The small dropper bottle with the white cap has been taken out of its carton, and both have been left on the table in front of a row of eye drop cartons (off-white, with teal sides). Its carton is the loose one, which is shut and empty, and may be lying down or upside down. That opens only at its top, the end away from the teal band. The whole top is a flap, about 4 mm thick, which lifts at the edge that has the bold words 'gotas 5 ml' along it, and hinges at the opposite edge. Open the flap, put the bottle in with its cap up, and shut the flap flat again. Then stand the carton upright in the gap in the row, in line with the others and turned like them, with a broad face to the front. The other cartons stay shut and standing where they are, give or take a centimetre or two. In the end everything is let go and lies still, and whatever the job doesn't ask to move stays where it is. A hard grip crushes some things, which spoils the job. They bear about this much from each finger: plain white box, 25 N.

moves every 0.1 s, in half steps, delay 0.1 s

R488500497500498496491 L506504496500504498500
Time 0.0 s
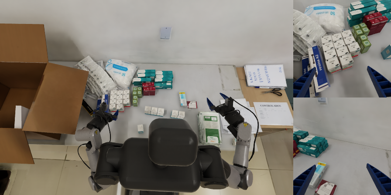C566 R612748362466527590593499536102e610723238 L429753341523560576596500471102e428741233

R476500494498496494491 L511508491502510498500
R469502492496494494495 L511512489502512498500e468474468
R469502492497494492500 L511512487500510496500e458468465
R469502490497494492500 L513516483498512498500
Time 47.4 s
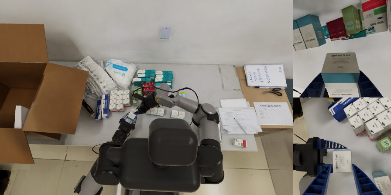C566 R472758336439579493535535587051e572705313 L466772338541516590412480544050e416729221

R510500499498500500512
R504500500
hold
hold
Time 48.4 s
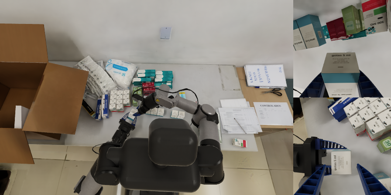C566 R471761336438578492534536587063e571707312 L466772338541516590412480544050e416729221

R486522497500500500494
R486520497500500500495
R490518499
R490516499
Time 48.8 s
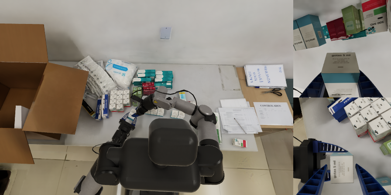C566 R468765336438578492534536587057e569709312 L466772338541516590412480544050e416729221

R492514499
R496508498
R496508498502500500494
R494512498502500500495
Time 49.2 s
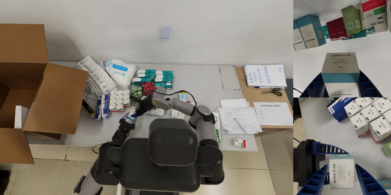C566 R467766336438578493534536587055e567709312 L466772338541516590412480544050e416729221

R494512496
R496506498500500500488
R500502500500500500494
R500502500500500500488
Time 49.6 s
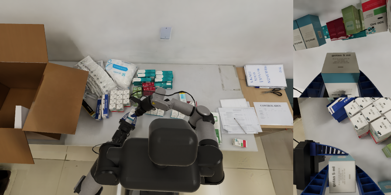C566 R466768335438578493534535587044e567710311 L466772338541516590412480544050e416729221

R500502500500500500490
R500502498500500500492
R500502498500500500494
R500502498500500500494
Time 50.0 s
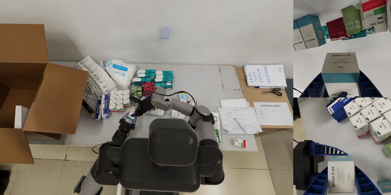C566 R466768336438578493534535587041e567710311 L466773338541516590412480544050e416729222

R500500498500500500504
hold
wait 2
L500500502500500500526
L500500502500500500526
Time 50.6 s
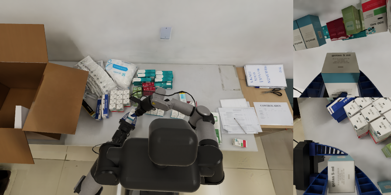C566 R466768335438578493534535587041e567710311 L466772338541516590412480544053e416729222

L500500500500500500518
hold
hold
hold
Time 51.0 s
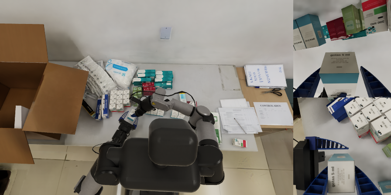C566 R466768335438578493534535587041e567710311 L466772338541516590412480544075e416729221

hold
L493500488500500500512
L489498479500500500512
L486498473500500500507
L488496473
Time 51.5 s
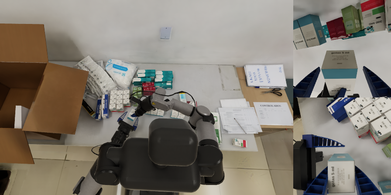C566 R466768335438578493534535587041e567710311 L465772335541515590412480544086e415727219

L488498471
L491500483
R508494501500498498500 L489498485498500500510
R516488503502498498500 L485494481500500500510
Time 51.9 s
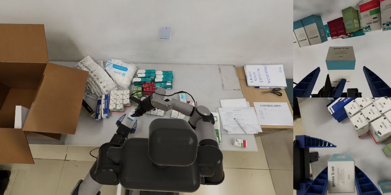C566 R466768335438578493534535587041e567710311 L463771331541515590412480544088e414724217

R521484509504498498500 L482494475500500500506
R520484505504498496500 L482494475
R520482505 L483494477
R522492501504498498500 L479492483
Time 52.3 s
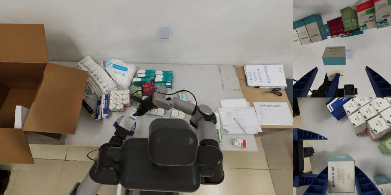C566 R470764336440580493534533588041e570708312 L459769326541515590412480544096e412720214

R528504498506498498500 L477490489
R530512496504496496500 L475488492
R532514494504496496500 L475488492
R530512494504498496500 L475488492
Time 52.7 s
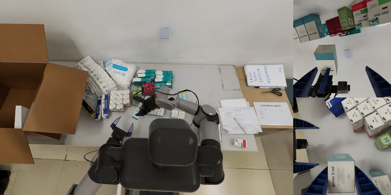C566 R475765336442581495533530590041e574707312 L455767324541515590412480544096e410716212

R532514494504498496500 L475486492
R526510494 L481490491
R526512494502496496500 L482490493
R528512494504496496500 L478488493
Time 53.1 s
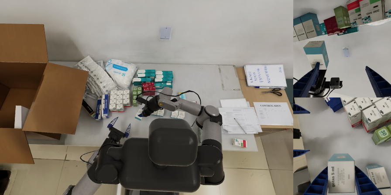C566 R481767335444582495532527591041e578707310 L451765323541515590412480544096e407711212

R530512494504496496500 L473488492
R532514494504496496500 L475488492
R532514494504498496500 L475488492
R532514494504498496500 L475486492
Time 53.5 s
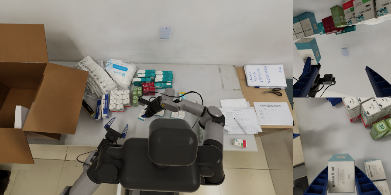C566 R486768335445584496531524592041e582707310 L446762321541515590412480544096e405708211

R524510494502498496500 L480490493
R524510496504496496500 L490496497
R528512494504496496500
R532514494504496496500
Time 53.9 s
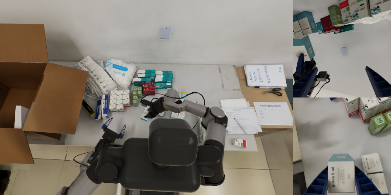C566 R491770334448585498530521593041e586707308 L443761320541515590412480544096e404705211

R532512494504496496500
R532512494504498496500
R532514494504498496500
R526512494
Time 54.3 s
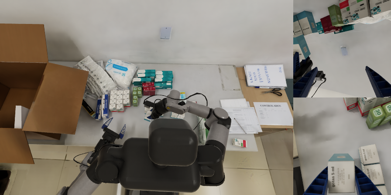C566 R497772333450587499529518594041e590706306 L443761320541515590412480544096e404705211

R524510494502496496500
R526510494504496496500
R530512492504496496500
R532514492504496496500
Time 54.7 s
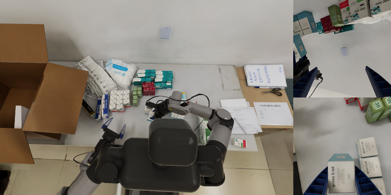C566 R501773333452588500527515595041e593706305 L443761320541515590412480544096e404705211

R532512494504496496500
R530512494502496496500
R524510494
R524510492502498496500
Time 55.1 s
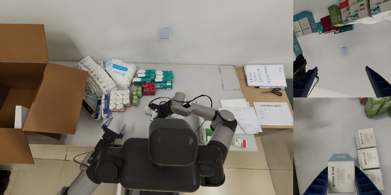C566 R508775332454589500525512596041e597705303 L443761320541515590412480544096e404705211

R528510492504498496500
R530512494504496496500
R532514494502496496500
R530512494502496496500
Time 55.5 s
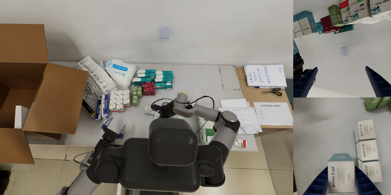C566 R512776331457590502524510597041e599704301 L443761320541515590412480544096e404705211

R530512492504496496500
R524510492
R526510492502498496500
R528512494502498496500
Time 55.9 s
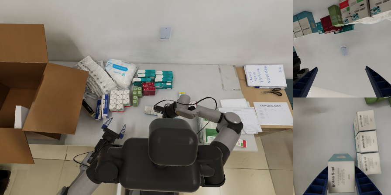C566 R517778331459591503522507597041e603703299 L443761320541515590412480544096e404705211

R530512494504496496500
R528512492504496496500
R524510492
R522510495502498496500
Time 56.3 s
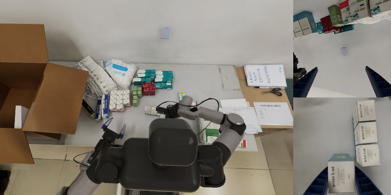C566 R523780330461592504521504598041e606702297 L443761320541515590412480544096e404705211

R522508495
R520508493502496498500
R514508495
R510508497
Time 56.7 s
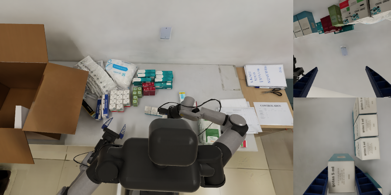C566 R526781330462593505519503598041e607702295 L443761320541515590412480544096e404705211

R510510501500498498500
R512512501
R510510501500500498500
R510510499502500498500
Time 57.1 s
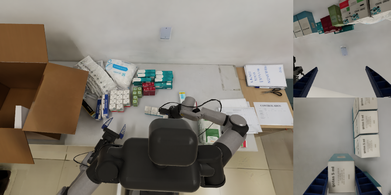C566 R528782330463593505518502598041e608702295 L443761320541515590412480544096e404705211

R510510501
R508508499
R508508501500498498500
R510510501
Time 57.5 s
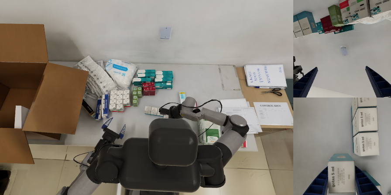C566 R529783331464593506518501598041e608702295 L443761320541515590412480544096e404705211

R510510499
R508508499500498498500
R510510499
R510510501
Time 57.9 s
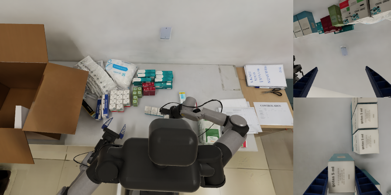C566 R531784331465593506517501599041e608702294 L443761320541515590412480544096e404705211

R508508501502500498500
R506506500
R504504496
R502504496
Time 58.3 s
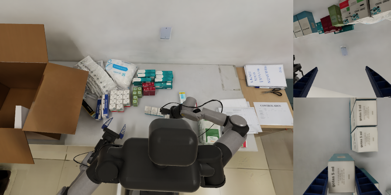C566 R532785332466594506517500599041e608702294 L443761320541515590412480544096e404705211

R502504496
hold
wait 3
R499508516498498500500
R498518532
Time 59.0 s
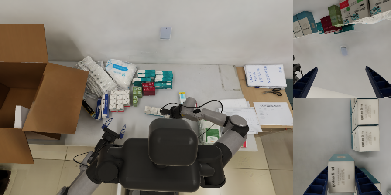C566 R532786332466594505516500599041e608702295 L443761320541515590412480544096e404705211

R501516546
R503512542
R502506534
R502504526
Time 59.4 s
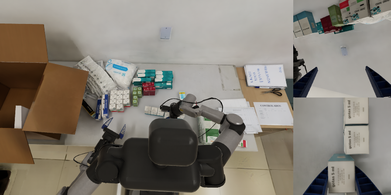C566 R532789339466594505516501599041e605703297 L443761320541515590412480544096e404705211

R502504524
R502502524
R499500520
R499500518
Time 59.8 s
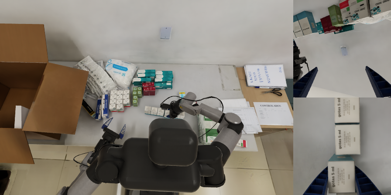C566 R533790343466594505516501599041e603704298 L443761320541515590412480544096e404705211

R499504512
R499508510
R499508508
R498506504
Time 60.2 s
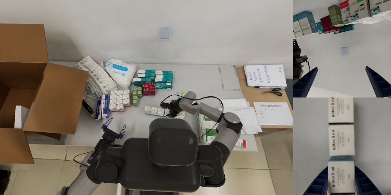C566 R533792346466594505516500599041e602705299 L443761320541515590412480544096e404705211

R498506500
R498504498
hold
hold
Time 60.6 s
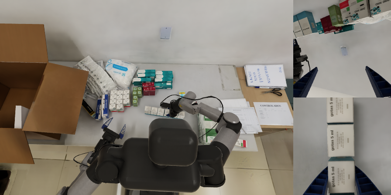C566 R533792345466594505516500599041e602705299 L443761320541515590412480544096e404705211

hold
R500500500500498500520
R500500500500498500520
R500500500500500500513
hold
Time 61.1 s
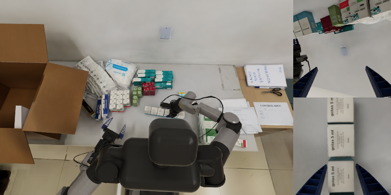C566 R533792345466594505515500599060e602705299 L443761320541515590412480544096e404705211

hold
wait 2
R500474500500500500506
R500446500500500500506
R502430506502500500508
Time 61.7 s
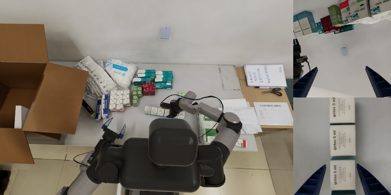C566 R533790345466594504515501599064e602704299 L443761320541515590412480544096e404705211

R504432506502500500506
R530446504502500500513
R548462503502500500510
R554476501500500500506
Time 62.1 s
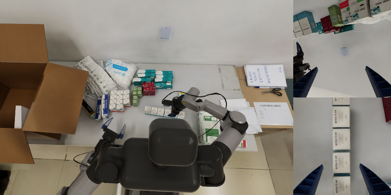C566 R538777345466594505515500599079e607697298 L443761320541515590412480544096e404705211

R542484499500500500511
R536486502500502500510
R528488498500502500506
R524492500
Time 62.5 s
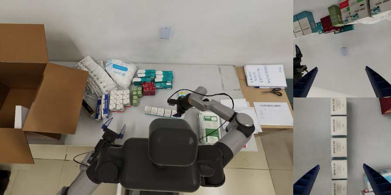C566 R545775345466594505515500599089e611694295 L443761320541515590412480544096e404705211

R518494499
R516494499
R514494501
R514494501
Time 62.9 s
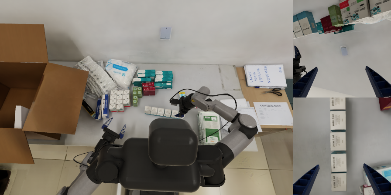C566 R548774345466594505515500599089e613692293 L443761320541515590412480544096e404705211

R514494501
R514494501
R508496501
hold
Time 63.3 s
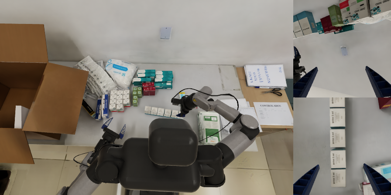C566 R550772345466594505515500599089e614691293 L443761320541515590412480544096e404705211

hold
hold
hold
hold
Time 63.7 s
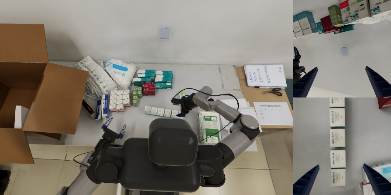C566 R550772345466594505515500599089e614691292 L443761320541515590412480544096e404705211

hold
hold
hold
hold
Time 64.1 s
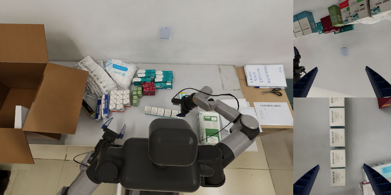C566 R551772345466594505516500599089e614691292 L443761320541515590412480544096e404705211

hold
hold
hold
hold
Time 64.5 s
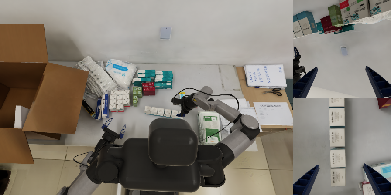C566 R551772345466594505516500599089e614691292 L443761320541515590412480544096e404705211

done
